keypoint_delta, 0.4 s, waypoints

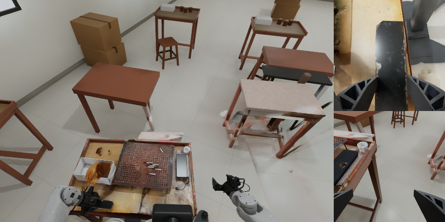R 343 1047 409, -20 58 79, 97 3 22, 89. L -400 1154 295, 36 93 8, -13 14 -98, 49. Camera 1205, 1 74 68, 100 -2 0

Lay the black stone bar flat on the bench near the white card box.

R500500500504500501496500499 L426504512505494543495505457
